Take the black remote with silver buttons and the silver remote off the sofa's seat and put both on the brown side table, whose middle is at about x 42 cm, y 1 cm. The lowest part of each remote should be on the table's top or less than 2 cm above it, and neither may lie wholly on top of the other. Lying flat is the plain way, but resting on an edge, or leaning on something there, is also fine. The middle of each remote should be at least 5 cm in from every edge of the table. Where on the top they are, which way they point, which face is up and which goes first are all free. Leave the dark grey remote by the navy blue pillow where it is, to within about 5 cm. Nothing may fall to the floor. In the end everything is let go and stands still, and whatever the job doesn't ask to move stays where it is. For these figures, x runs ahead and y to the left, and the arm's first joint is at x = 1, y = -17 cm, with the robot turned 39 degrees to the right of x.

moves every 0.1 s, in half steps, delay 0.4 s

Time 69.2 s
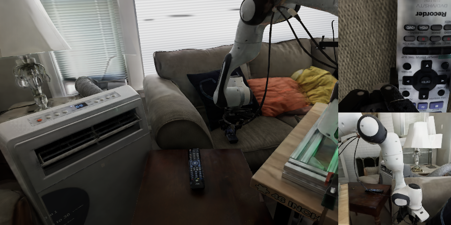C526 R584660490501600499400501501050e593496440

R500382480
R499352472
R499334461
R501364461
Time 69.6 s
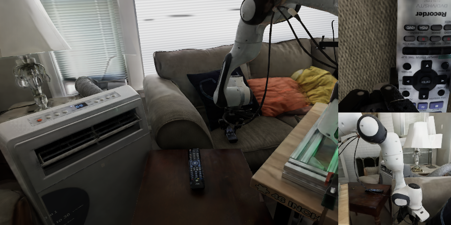C526 R583659491500600500400500501050e593493440

R502362449
R505372439
R504372433495500498490
R505380435495500498490
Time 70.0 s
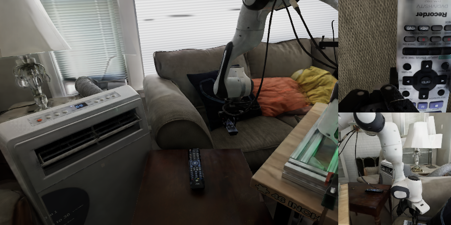C526 R582643491499600502400499501050e593481439

R506388437495502498490
R510414446494502496490
R511438454494504496490
R512458462494504496490
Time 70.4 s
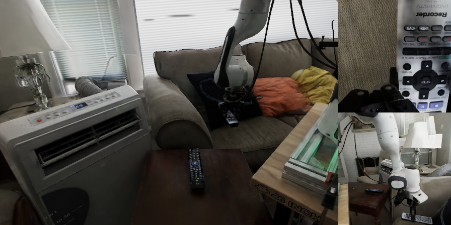C526 R581631488499600502400499500050e594469435

R510470467492506497490
R510476472492506497490
R510476476495506498490
R505476481495504498490
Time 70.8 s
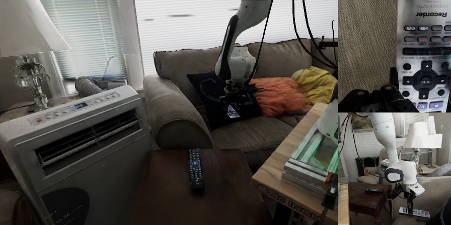C526 R581622484499600502400499498050e594460431

R502480484
R501486491
R500494496
hold
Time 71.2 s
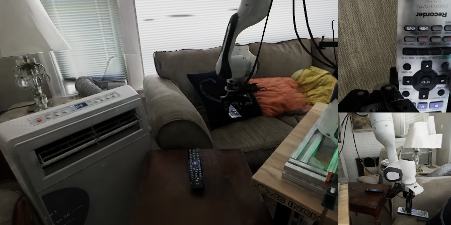C526 R582620482500600500400500500050e594457429

R501506502
R500508504
R500508504
R500508504
